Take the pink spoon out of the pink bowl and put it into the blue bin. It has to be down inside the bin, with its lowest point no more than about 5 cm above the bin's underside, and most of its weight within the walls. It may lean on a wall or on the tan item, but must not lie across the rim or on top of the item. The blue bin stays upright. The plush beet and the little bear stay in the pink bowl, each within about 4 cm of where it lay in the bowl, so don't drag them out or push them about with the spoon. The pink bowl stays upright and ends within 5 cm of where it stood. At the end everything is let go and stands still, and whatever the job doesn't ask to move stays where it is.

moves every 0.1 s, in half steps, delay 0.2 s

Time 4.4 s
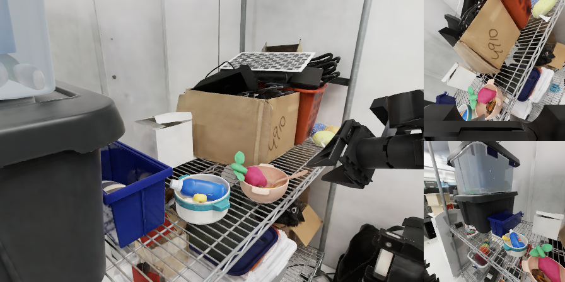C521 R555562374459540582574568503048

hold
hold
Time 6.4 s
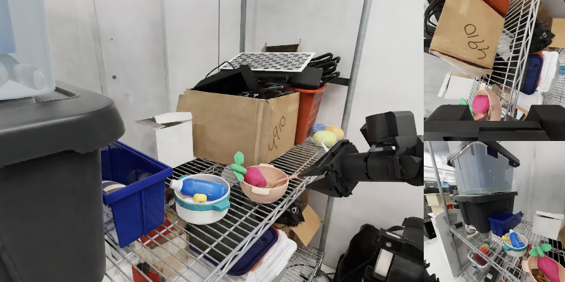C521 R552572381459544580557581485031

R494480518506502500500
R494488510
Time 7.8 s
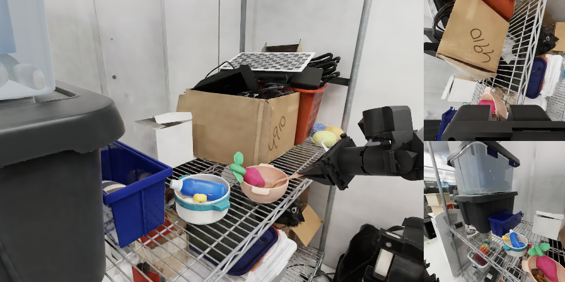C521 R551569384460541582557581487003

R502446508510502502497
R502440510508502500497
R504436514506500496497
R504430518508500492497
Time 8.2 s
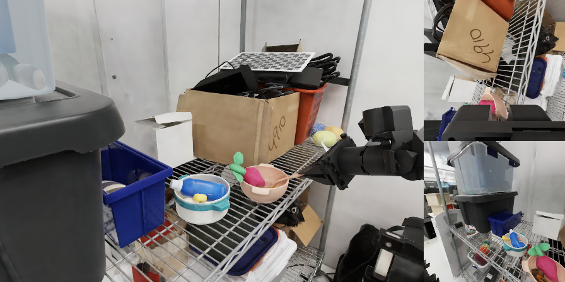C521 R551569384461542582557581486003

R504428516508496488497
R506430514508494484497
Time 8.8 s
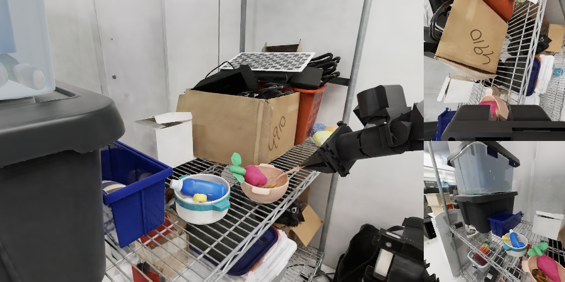C521 R552564386463551577564575481003

R508444506508488480497
R506452506506488480497
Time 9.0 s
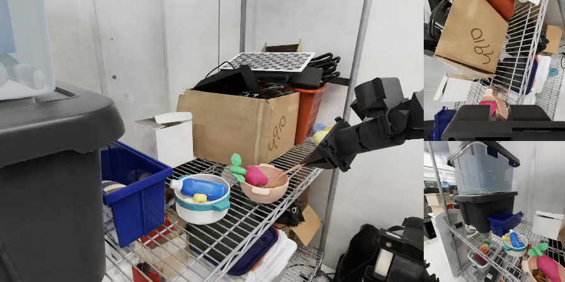C521 R553563387464555575567571480003

R506462506504486478497
R504470508502484478497
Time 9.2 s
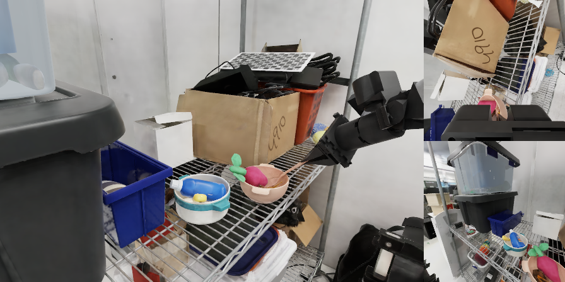C521 R553562387464558573571568481003

R502454506506484480497
R502442504508486480497
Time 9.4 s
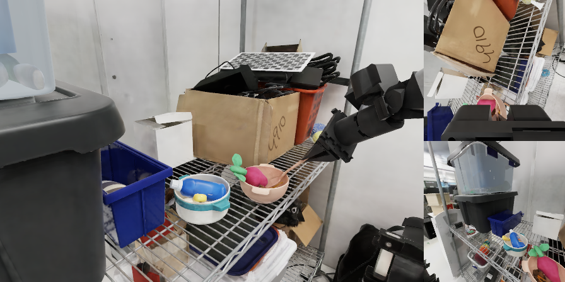C521 R553559387465561571575564482003

R500430500508490482497
R498414500510494484497
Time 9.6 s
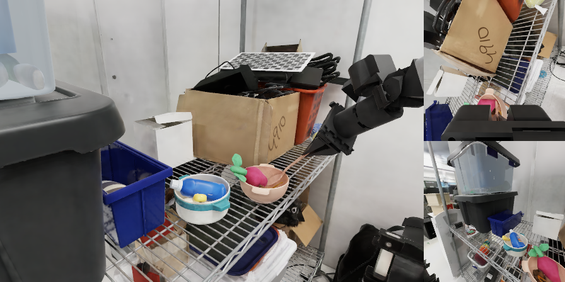C521 R553556387465563569578561484003

R496390498510496492497
R496368494510496498497
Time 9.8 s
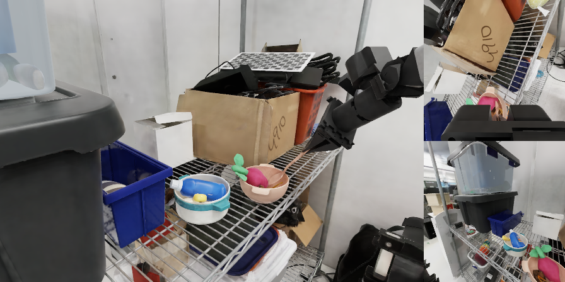C521 R552554387466566567580557484003

R476368478518486496497
R451374465528474493497
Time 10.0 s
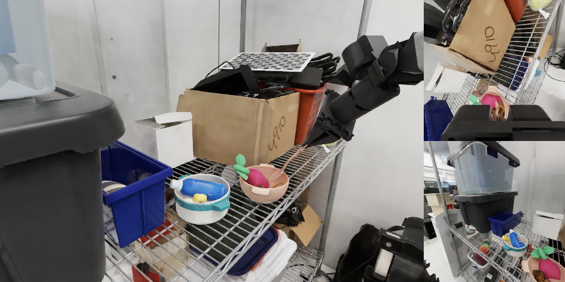C521 R552549386467568565581555483003

R433404447530464489497
R429430441528462485497
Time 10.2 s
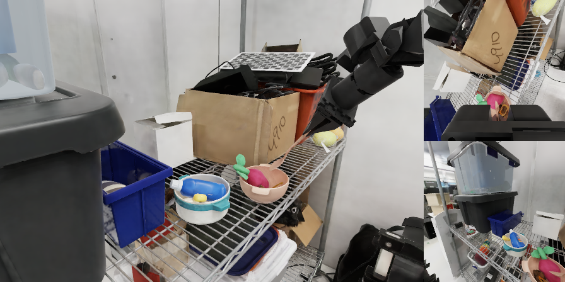C521 R547539384464564568583555492003

R453454453522470488497
R457468451522470486497
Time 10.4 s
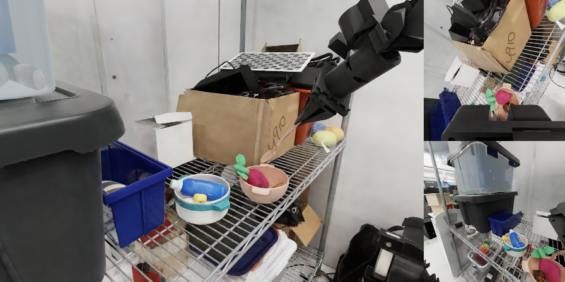C521 R539534380459561568585553504003

R455476445522468484497
R465480449520472486497
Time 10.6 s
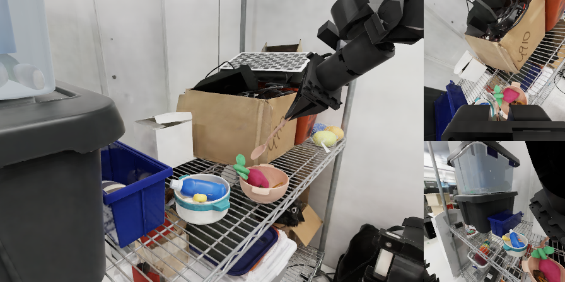C521 R535532378456559567585551512003

R457474447522470486497
R457470445524468486497
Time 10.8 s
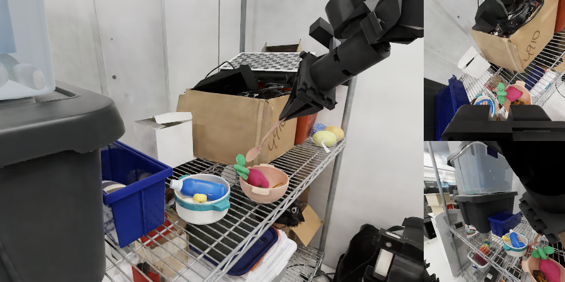C521 R530532374452558566586547521003

R465474451520474486497
R461474447522470486497
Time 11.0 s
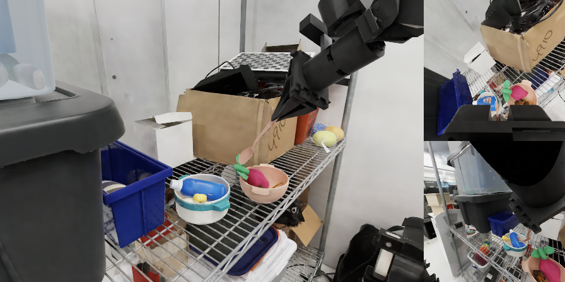C521 R527531372449557565585545527003

R457474447524468486497
R469476455522474488497
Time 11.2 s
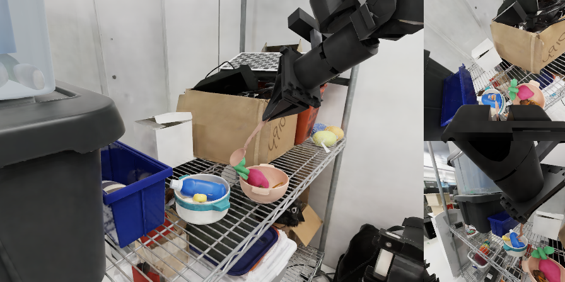C521 R522530368446556563584541536003

R463474451522472486497
R459472447524470484497
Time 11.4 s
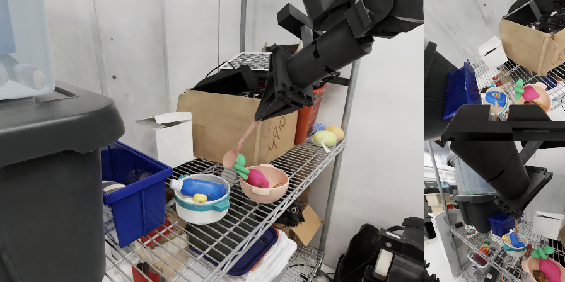C521 R516529365442554561581537545003

R467474455522474486497
R463468453524472488497
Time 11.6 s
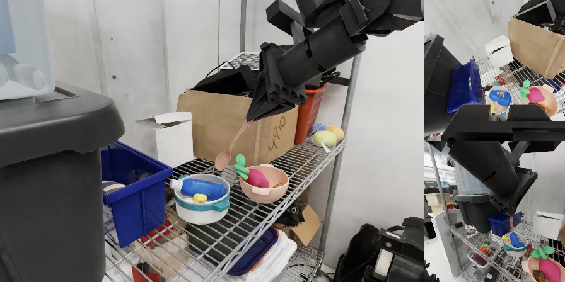C521 R512529361440554558579533551003

R465462457526472488497
R469460461524474490497
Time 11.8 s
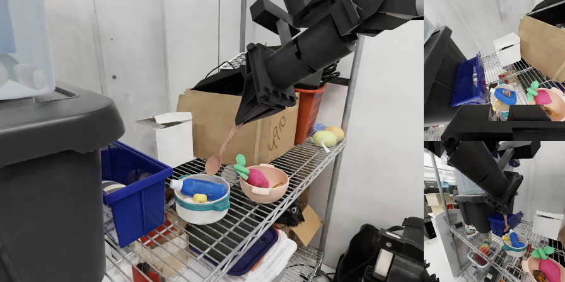C521 R507529357437554555576528559003

R469456463524476492497
R475454472522478494497
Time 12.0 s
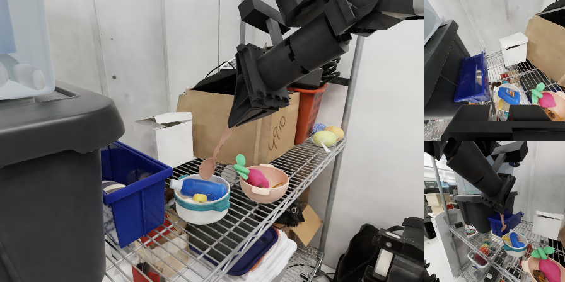C521 R503529354435555553572523565003

R480456476520482494497
R484460480518484494497
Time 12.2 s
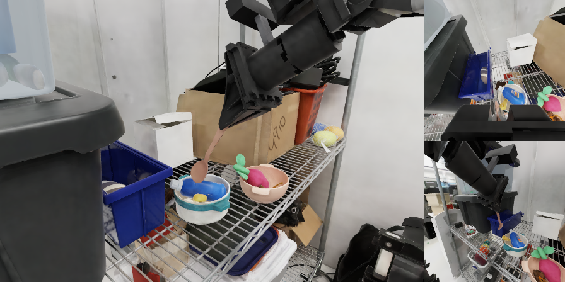C521 R500528351433554551569520570003

R488468484516486496497
R494474490514490496497
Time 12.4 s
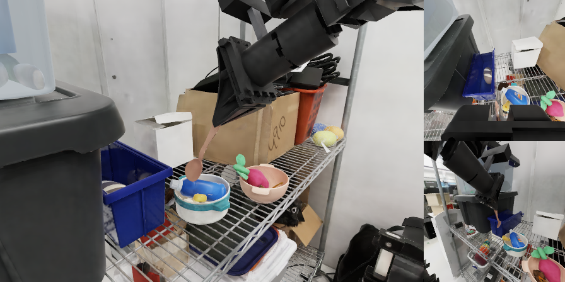C521 R498526349431553550566517573003

R496478492512492496497
R496478492510492496497
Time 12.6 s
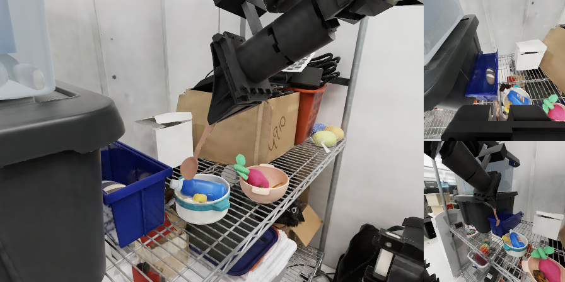C521 R496525348430553549564514576003

R494478490510492496497
R492482490510490496497
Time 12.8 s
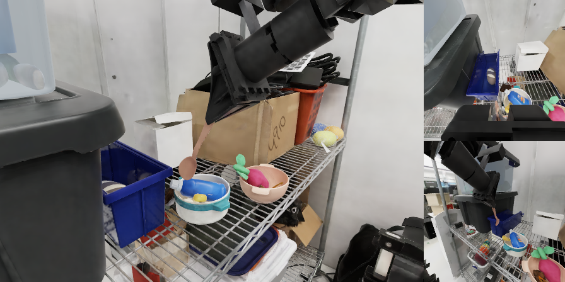C521 R496524347430552548563513577003

R492486492510492496497
R498490496508494496497
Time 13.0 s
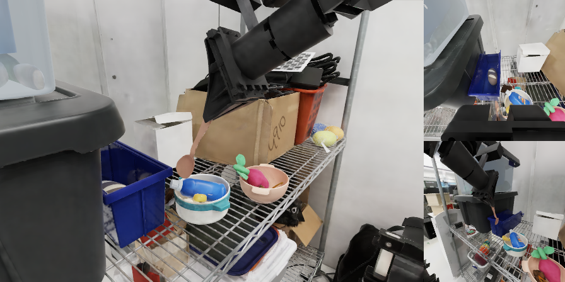C521 R494523346429552548561511578003

R502492498506496498497
R504492502
